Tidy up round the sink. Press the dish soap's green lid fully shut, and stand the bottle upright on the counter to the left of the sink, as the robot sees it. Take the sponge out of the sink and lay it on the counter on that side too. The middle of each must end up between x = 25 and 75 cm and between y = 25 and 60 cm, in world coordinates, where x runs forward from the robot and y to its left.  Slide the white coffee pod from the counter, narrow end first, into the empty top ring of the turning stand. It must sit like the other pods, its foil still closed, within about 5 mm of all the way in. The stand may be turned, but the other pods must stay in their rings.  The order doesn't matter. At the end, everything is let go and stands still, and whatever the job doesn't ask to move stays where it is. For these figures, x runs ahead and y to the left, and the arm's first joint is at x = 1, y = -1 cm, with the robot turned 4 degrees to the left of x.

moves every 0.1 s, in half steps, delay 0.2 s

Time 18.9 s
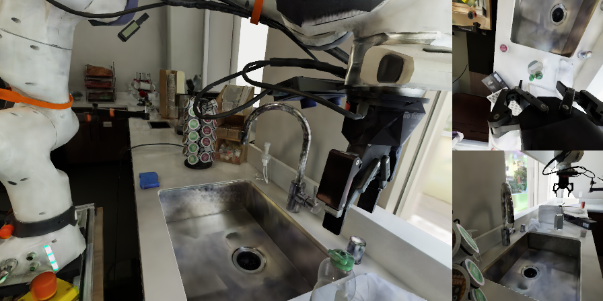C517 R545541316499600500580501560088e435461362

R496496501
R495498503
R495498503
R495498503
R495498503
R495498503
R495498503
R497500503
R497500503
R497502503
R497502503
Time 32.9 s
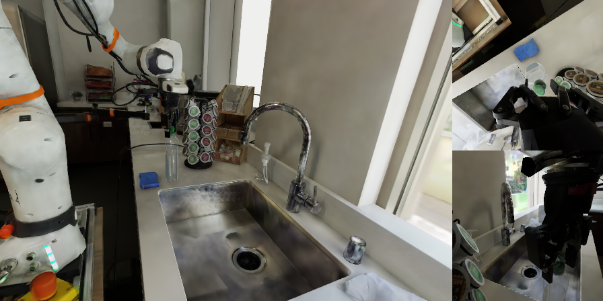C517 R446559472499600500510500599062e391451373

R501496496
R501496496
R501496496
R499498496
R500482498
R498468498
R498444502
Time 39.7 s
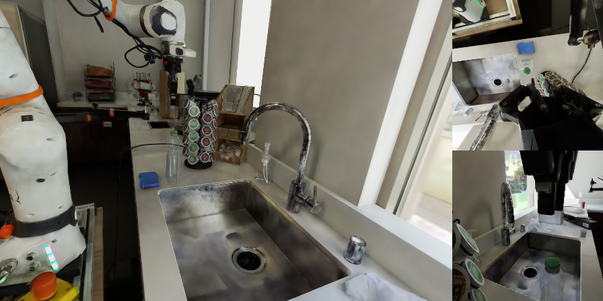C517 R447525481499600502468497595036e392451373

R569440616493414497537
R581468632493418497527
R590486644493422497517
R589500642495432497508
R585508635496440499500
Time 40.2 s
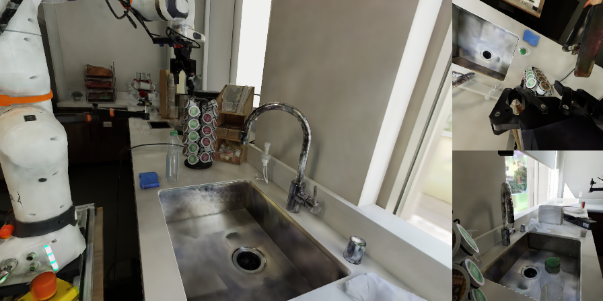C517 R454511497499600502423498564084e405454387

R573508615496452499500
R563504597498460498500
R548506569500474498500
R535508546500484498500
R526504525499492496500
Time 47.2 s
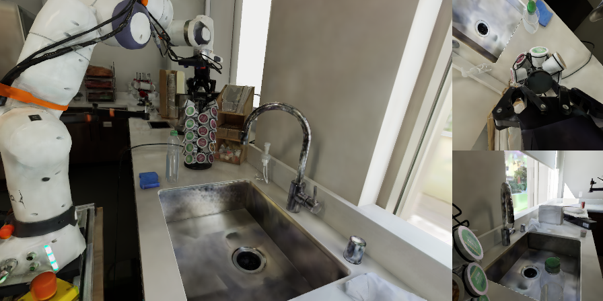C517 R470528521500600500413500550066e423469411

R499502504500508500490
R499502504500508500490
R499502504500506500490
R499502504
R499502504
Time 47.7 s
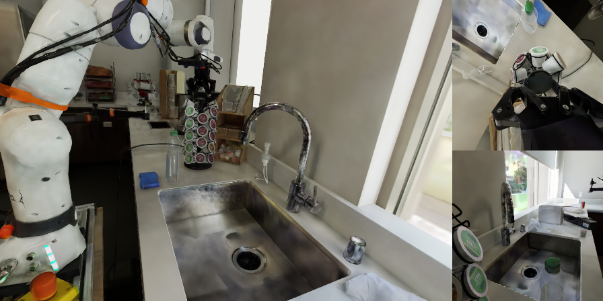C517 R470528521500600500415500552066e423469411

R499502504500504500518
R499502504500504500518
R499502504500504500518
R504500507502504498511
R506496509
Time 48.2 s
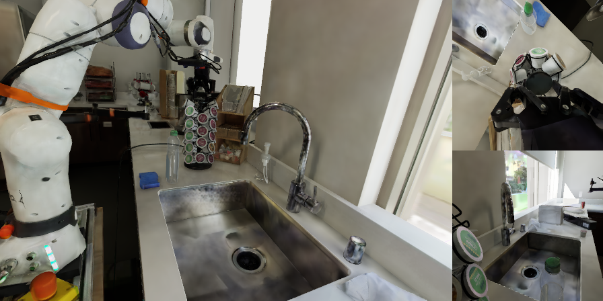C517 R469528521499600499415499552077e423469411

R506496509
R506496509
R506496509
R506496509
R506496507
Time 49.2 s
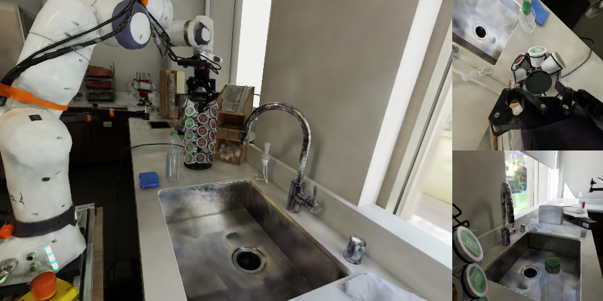C517 R470528522499600500416499554083e423469411

hold
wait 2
R500486500
R500472500
R500444484
R500424465
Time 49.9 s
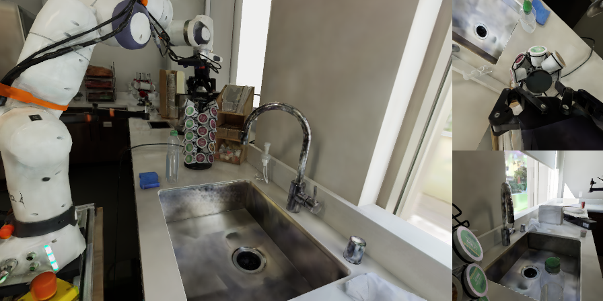C517 R470527522500600500416500554083e423469411

R503434420497500503488
R504448380497500503488
R505472337497500503491
R498490308497498505500
R495508292
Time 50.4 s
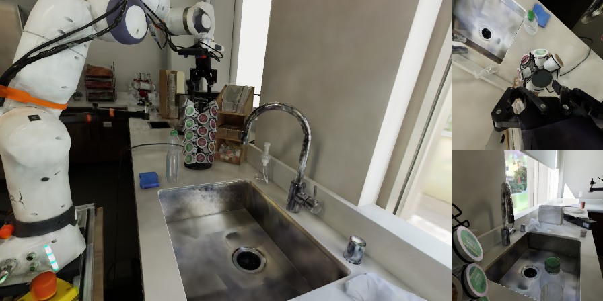C517 R473516515502600501417501555071e421465406

R492522289501498504500
R492536289
R491546293
R490552297505500503500
R489556304505500505500
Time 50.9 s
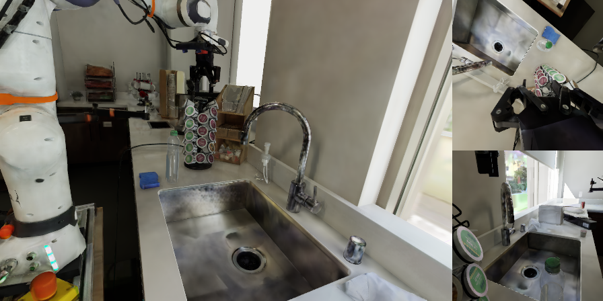C517 R477516483502600498417503556072e409454386

R490560310507498505500
R491562313509498504500
R492562319509498502500
R491564324509498502500
R492564326509496502500
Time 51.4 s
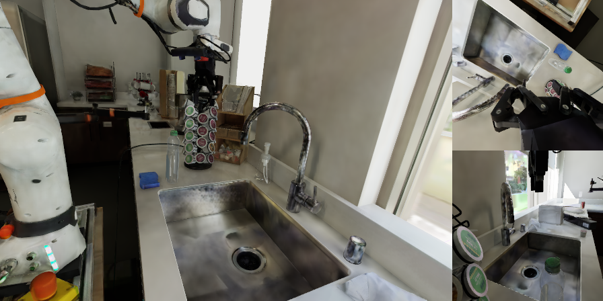C517 R481525449501600496418503557072e394451369

R494564327508496500500
R498566326508496498500
R500566328505496497500
R501566330505496497500
R502568334505494497500
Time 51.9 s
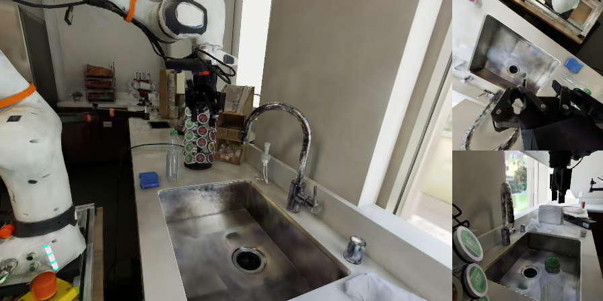C517 R484535418499600498419500559072e383452358

R502568336506494499500
R503568339506494499500
R504568341506496499500
R504568343505496497500
R504568345505496497500
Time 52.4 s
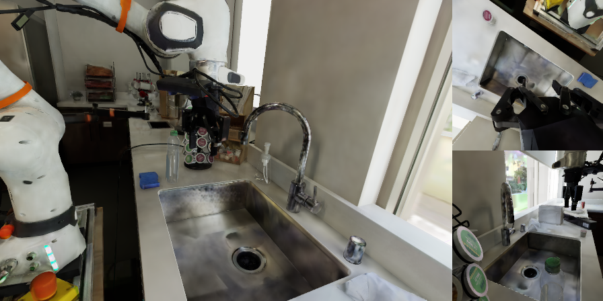C517 R488547386499600498419500559072e377454353

R507568347505494497500
R509570346504494499500
R513572346
R515574345
R517574345
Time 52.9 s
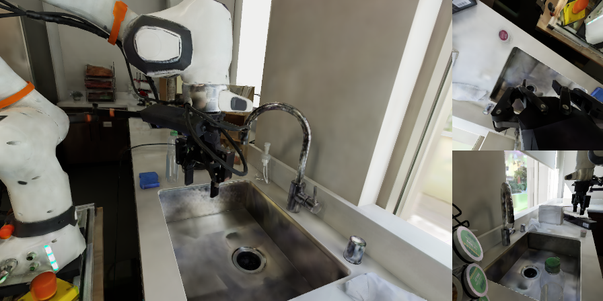C517 R491558356500600499419501559072e378455352

R520572342
R523570339
R524566349500498502500
R524564361
R520566399
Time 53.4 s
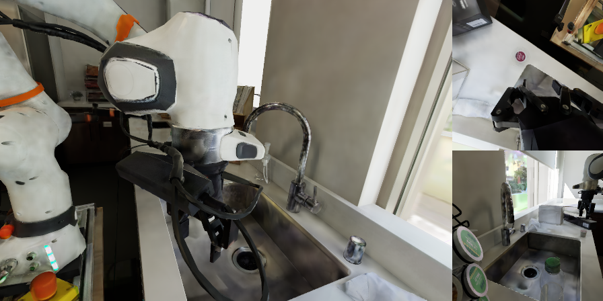C517 R494570327501600499419501559072e389453352

R519570428
R514562464
R511550483
R507532494
R503516497
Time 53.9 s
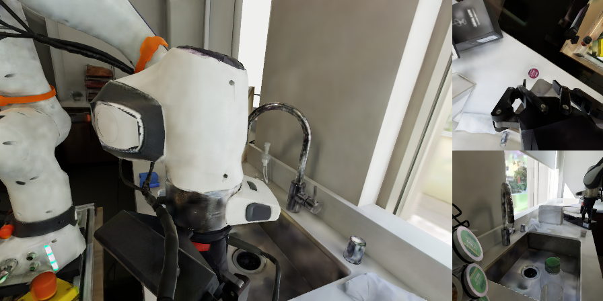C517 R497581310499600499419500559072e406453355

R502506500
R500502500505500495500
R500502502505500495500
R499502504505500497500
R497504505505498497500
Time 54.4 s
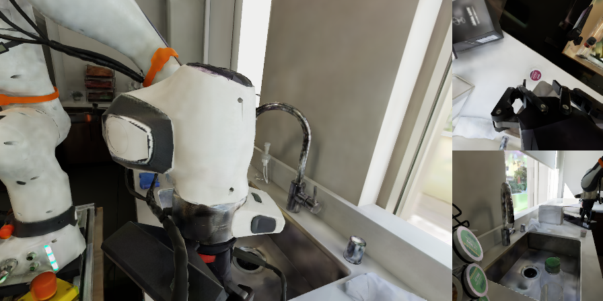C517 R498584309498600497419500559072e410453356

R497504505
R497504505
R497502505
R497502505
R499500504
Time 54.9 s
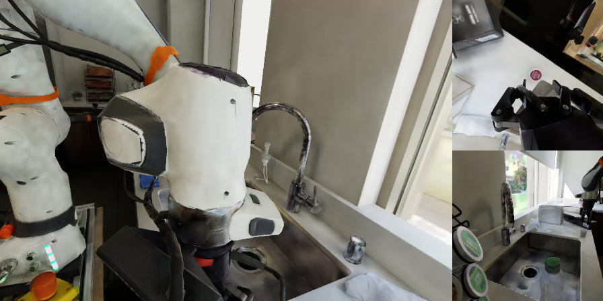C517 R498584309500600500419500558072e410453356

hold
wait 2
R502516500
R503534497
R501552496
R500562490
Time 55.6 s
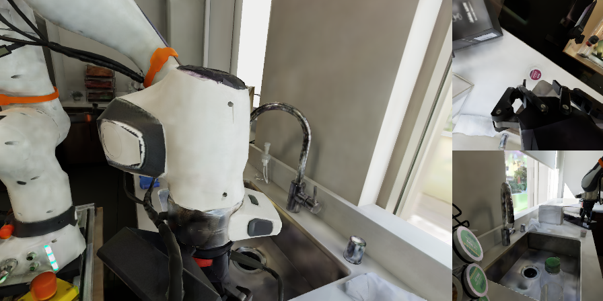C517 R498585310501600500418500558072e411453356

R501562487497500505500
R501556487495500505500
R504546489495500505500
R504536491495500505500
R505530493
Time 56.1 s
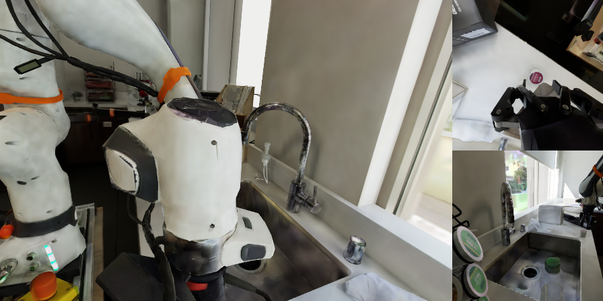C517 R497593310502600502419500559072e419455359

R505526493
R506526492
R505526493
R504526491
R504522491
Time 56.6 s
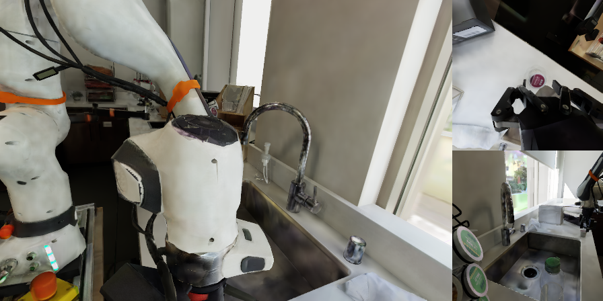C517 R497597310501600501419500559072e424456361

R504516489
R504512491498498502460
R504508491498498502460
R504508491498498502460
R504506491498500502460
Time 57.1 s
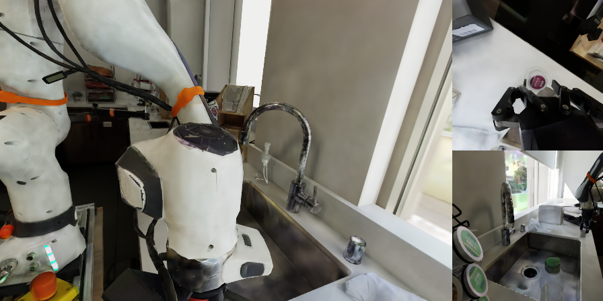C517 R497599310501600500419500558064e426457362

R504508491498500502460
R503506493498500502460
R503506493498500502460
R501506496
R497506497
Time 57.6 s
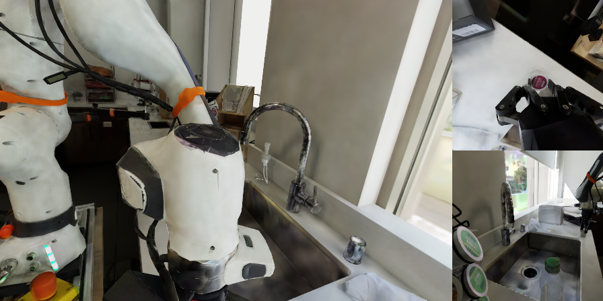C517 R498599309501600500419500558049e426457361

R496508499
R496506499
R496506499
R496506499
R496506499
R496506499
R496506499
R496506499
R496506499
R496506499
R496492501
R496476501
R494444520
R491412541502500502490
R486396595508500498490
R482390639513500495490
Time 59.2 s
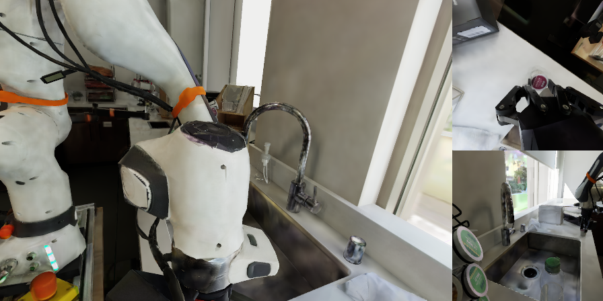C517 R499598308499600498418501557049e425457361

R472396670515498493490
R465404684515498493490
R460410687513498493490
R459414681511498493490
R457416676509498494490
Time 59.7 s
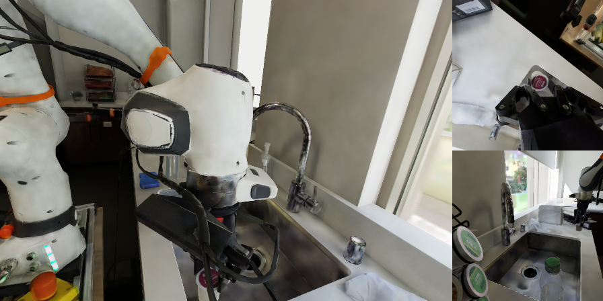C517 R500581331501600502416500555049e403452356

R458418669509498496490
R457418663509498496490
R458420661509496496490
R457422663512496497490
R457424665516496497490
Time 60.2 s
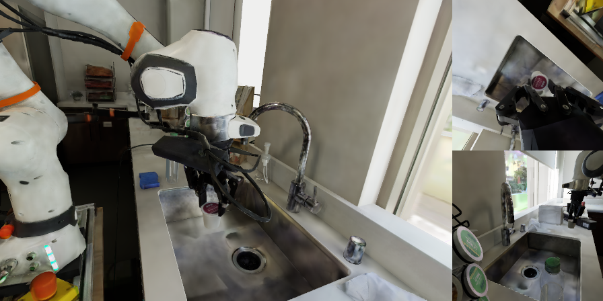C517 R497567363505600507414501551049e386453352

R457426663518494498490
R456426661520492498490
R456426659524490499490
R457424657526490498490
R459424657530486497490
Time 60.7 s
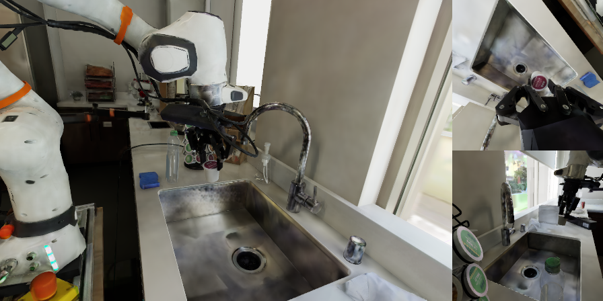C517 R494554395509598517411500545049e379455349

R461426656534484496490
R464428658538480496490
R465430657542476495490
R465434655548472493490
R466436651554468492490
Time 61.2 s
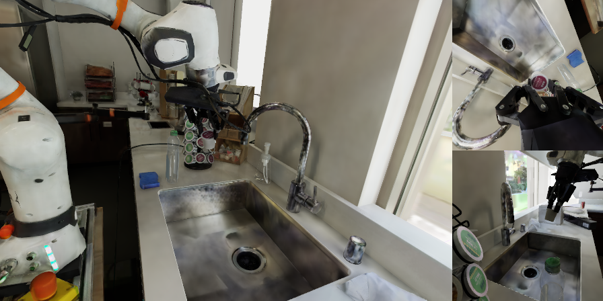C517 R488541426509592538406495534049e381456344

R466438649557464491490
R465440647559462491490
R465442647559462491490
R465444647559462491490
R469450638556464492490
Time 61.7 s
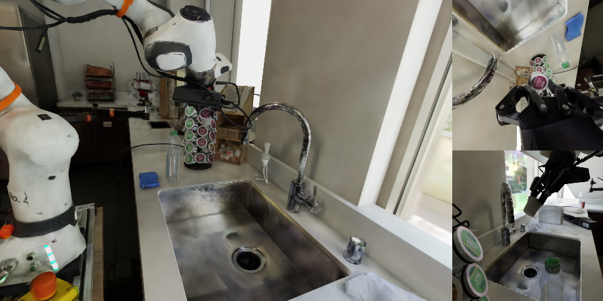C517 R483529455503573568401493512049e391457338

R473454629551466491490
R480470611539472493490
R483482598530480495490
R489496572518488498490
R491504553508492498490
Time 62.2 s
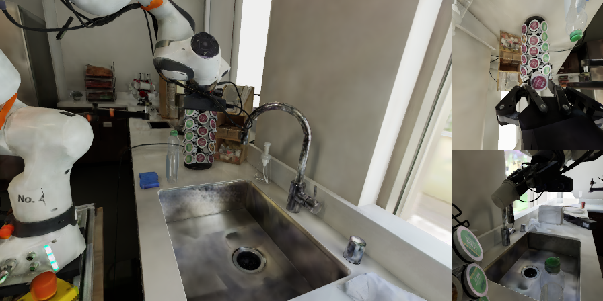C517 R477521479490547588401498490049e411459337

R495504532504496499490
R498502519
R499500513
R498500509
R496500509
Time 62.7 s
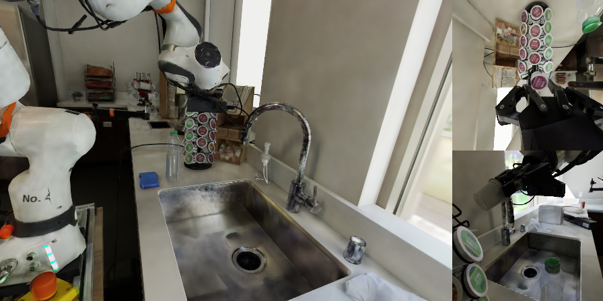C517 R476521486488543590401501487049e417459341

R496500509
R495500507
R495498505
hold
hold
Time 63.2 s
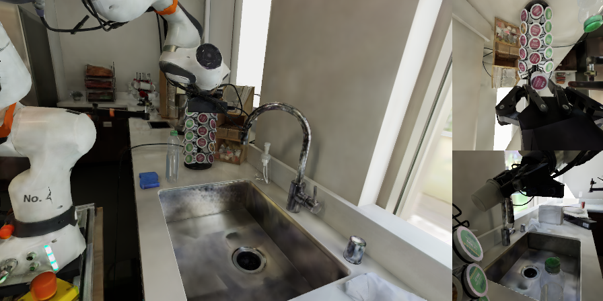C517 R476522487488542590401500486049e418459341

hold
hold
hold
hold
hold
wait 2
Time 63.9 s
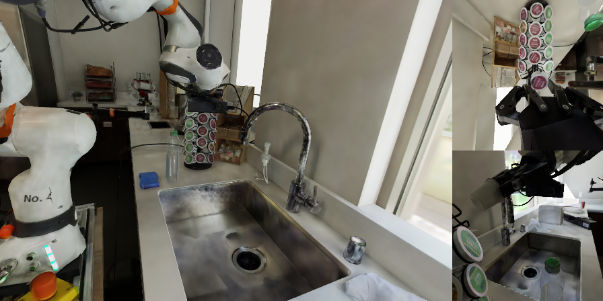C517 R476521487487542590401500486049e419459341

R500504498
R500504498
R498504498
R498504498
R498504498
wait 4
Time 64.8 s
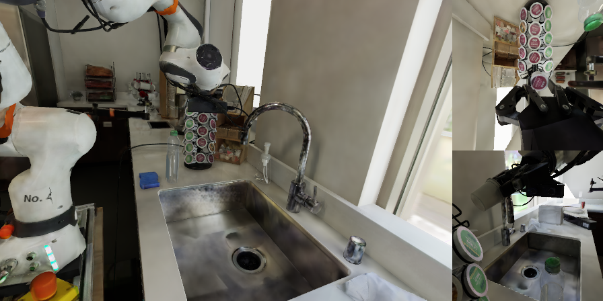C517 R476521487487542590401500486049e419459341

hold
R504506509500496500490
R507512521
R507518533500492500490
R510518545500492500490
R510514545
R509510539
R508502529
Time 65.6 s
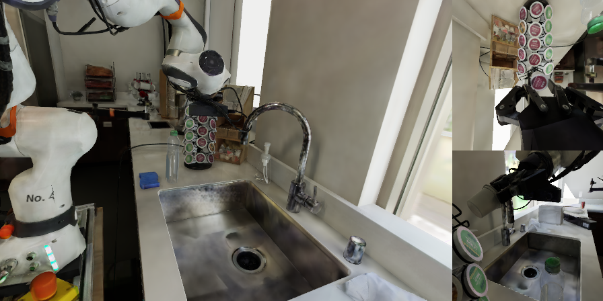C517 R476524490485541590401500483049e422459343

R509498521
R509496514
R508494510
R507494511
R507494511
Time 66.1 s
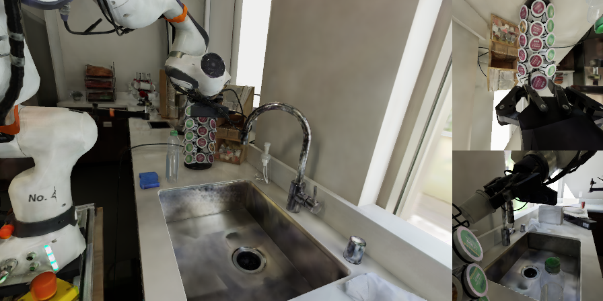C517 R476526493485542589401500483049e423458347

R506496509
R504498507
R503500505
R500502502
hold
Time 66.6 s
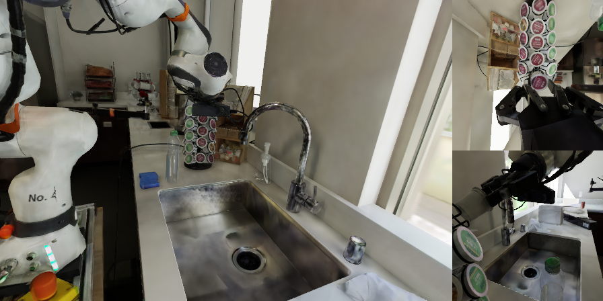C517 R477525494484542589402500482049e423458349

hold
hold
hold
hold
hold
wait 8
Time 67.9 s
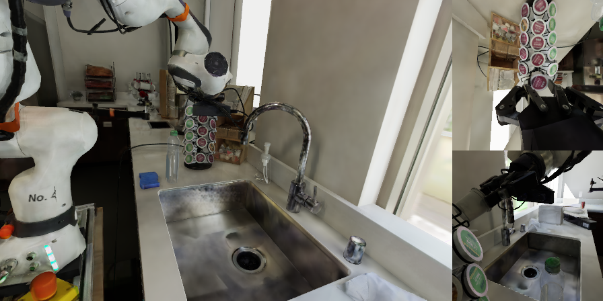C517 R477525494484542589402500482049e422457350

hold
hold
hold
hold
hold
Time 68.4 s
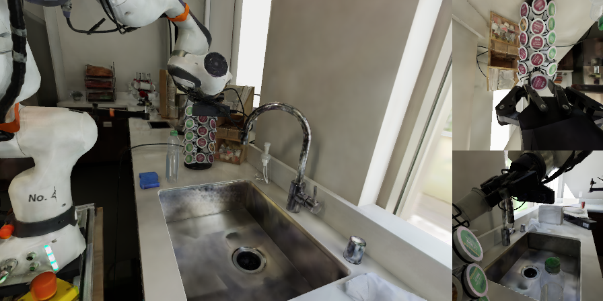C517 R477525494483542589402500482049e422458350

R501500504
R502500508
R501502512
R500506518
R500506520
R503508522
R506508525
R508508525
R510508526497502495490
R512510528497504495490
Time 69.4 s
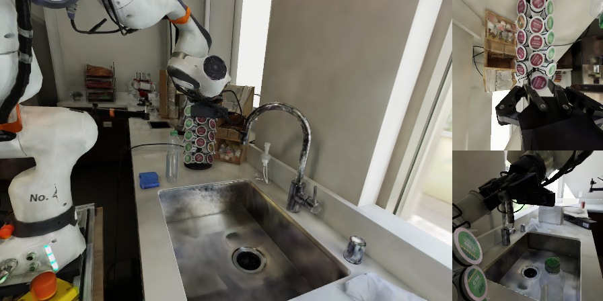C517 R475526496481540590402498481049e424458351

R514510528497504495490
R514510528496504493490
R514510528496504493490
R514508526496504493490
R514510528496504493490
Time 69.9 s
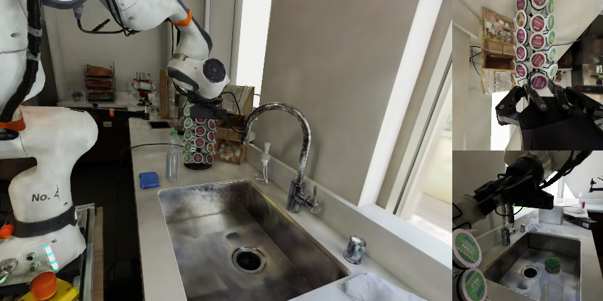C517 R474528499481540590402497481049e424457354

R514510528496502493490
R513508524496502493490
R514506517496502493490
R513504513496502493490
R515504511499502494490
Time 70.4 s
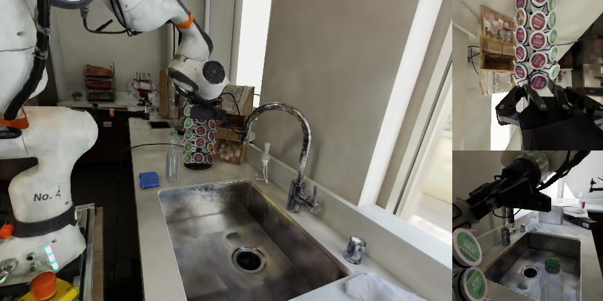C517 R474529502481540590402497481049e424457357

R514504509499502494490
R512502510499502494490
R510502508497502495490
R506502507
R503502505
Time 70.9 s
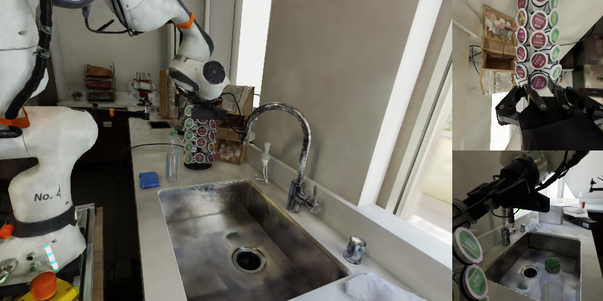C517 R475529503483541590402499481049e424456359

hold
hold
R500500500
hold
hold
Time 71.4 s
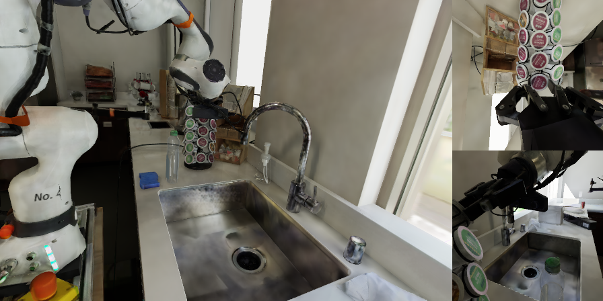C517 R476529504484542589402500482049e423456361

hold
R500500500500500500514
R500500500500500500514
R500500500500500500514
R500500500500500500508
hold
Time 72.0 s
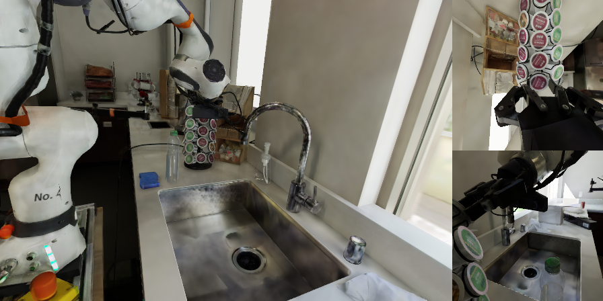C517 R476529504484542589402500482059e423456361

hold
R502496500
R500496500
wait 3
R503490487
R506484474
R512470444500500502525
R516458416500498502525
R512454405500498502523
R505454405503496503513
